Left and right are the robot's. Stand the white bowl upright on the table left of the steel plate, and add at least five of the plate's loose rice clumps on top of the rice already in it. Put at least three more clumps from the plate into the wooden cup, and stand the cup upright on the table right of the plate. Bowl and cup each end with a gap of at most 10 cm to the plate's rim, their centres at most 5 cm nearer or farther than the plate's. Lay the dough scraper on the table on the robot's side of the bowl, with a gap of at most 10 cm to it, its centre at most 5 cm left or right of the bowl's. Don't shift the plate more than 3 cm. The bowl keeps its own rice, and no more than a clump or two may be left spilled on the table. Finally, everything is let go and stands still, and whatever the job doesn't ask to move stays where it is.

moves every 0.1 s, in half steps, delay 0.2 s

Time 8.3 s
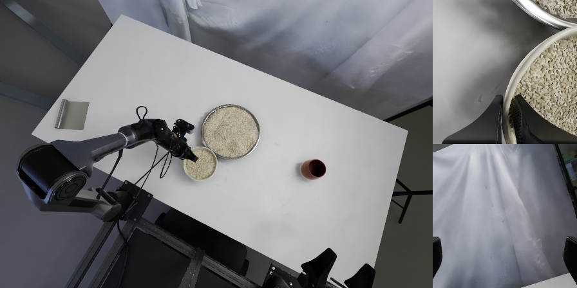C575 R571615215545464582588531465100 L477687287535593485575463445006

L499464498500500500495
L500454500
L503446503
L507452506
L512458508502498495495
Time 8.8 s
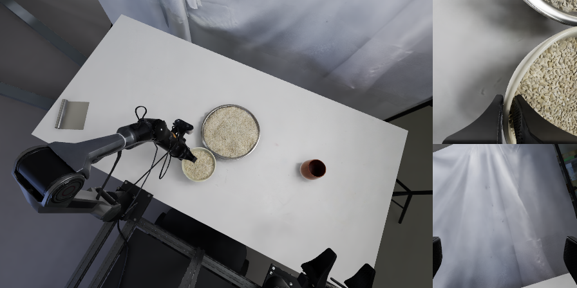C575 R571615215545464582588531465100 L475686286532593485576465445006

L515464509504498494495
L513466509503498492495
L515466509503498492495
L515466509503498492495
L512474508501498493495
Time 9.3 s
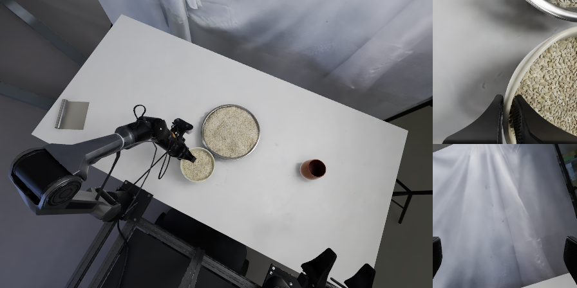C575 R571615215545464582588531465100 L474684286531594484576466444005

L509484505
L503492501
hold
hold
hold
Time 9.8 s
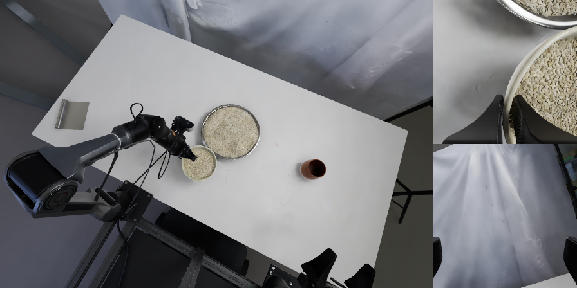C575 R571615215545464582588531465100 L476681287533593485574464444005

hold
hold
L478500519500488500495
L457498537502476499495
L431498566501458502495
L416500586501446502495
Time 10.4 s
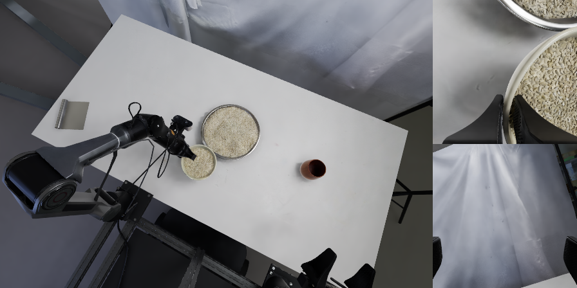C575 R571615215545464582588531465100 L475680289535593486576463447005

L419502607501444502495
L426504619503448503495
L448504633503454503495
L462508640502456504495
L474512632501460502495
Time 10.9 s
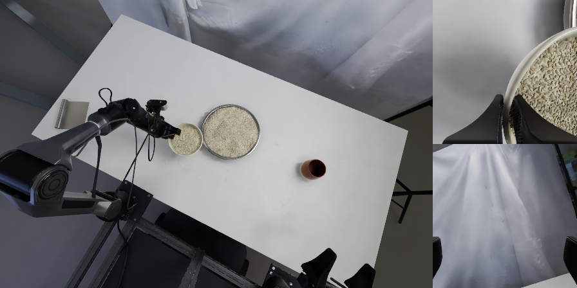C575 R571615215545464582588531465100 L460679308538593499590463477005

L481516623501464502495
L487528587502474504495
L491540559502484504495
L494546531502492504495
L496548520
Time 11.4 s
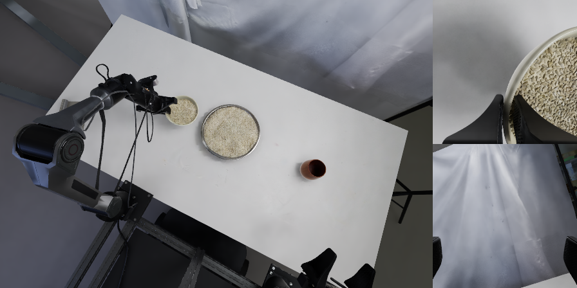C575 R571615215545464582588531465100 L456681332537593508593463502005

L498530516
L499516512
L497512508503500503519
L496510506503502503519
L496504506503502503513
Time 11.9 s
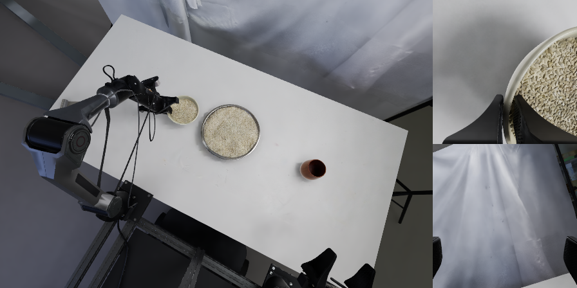C575 R571615215545464582588531465100 L456686334536593508593464504008

L492504501
L492506497
L492510497
L491514495
L491516495498502505500
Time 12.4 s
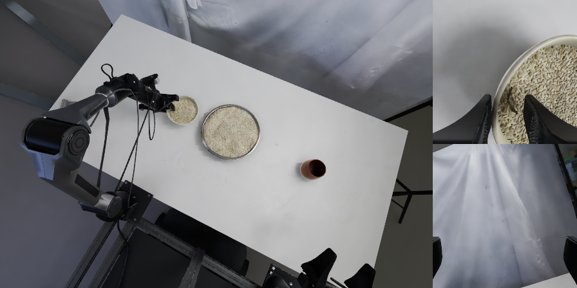C575 R571615215545464582588531465100 L456684336537592511593462504023

L491516495498502505500
L490516493498502505500
L493514494
L494512496
L496512495
L498510495
L498508496
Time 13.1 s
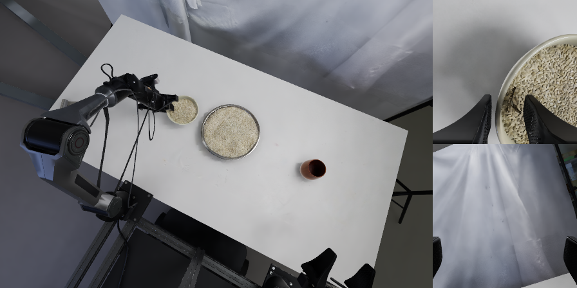C575 R571615215545464582588531465100 L455685336536593511593464503023

L499506498
L500504500
hold
hold
hold
